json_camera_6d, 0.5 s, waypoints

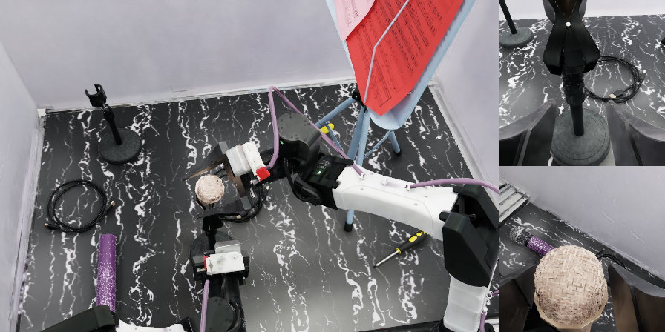R -92 50 808, -91 33 -23, -36 -93 9, 63. L -63 151 904, -15 -85 51, 99 -11 12, 48. Camera 991, 1 -57 -82
{"right": {"position": [-0.092, 0.050, 0.808], "rotation": [0.182, -0.168, -0.969, -0.363, -0.927, 0.093], "gripper": 0.063}, "left": {"position": [-0.063, 0.151, 0.904], "rotation": [0.046, -0.522, -0.852, 0.987, -0.106, 0.118], "gripper": 0.048}}

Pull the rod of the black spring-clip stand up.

{"right": {"position": [-0.058, 0.045, 0.826], "rotation": [0.160, -0.166, -0.973, -0.330, -0.938, 0.106], "gripper": 0.064}, "left": {"position": [-0.062, 0.202, 0.986], "rotation": [0.016, -0.634, -0.773, 0.987, -0.113, 0.113], "gripper": 0.048}}
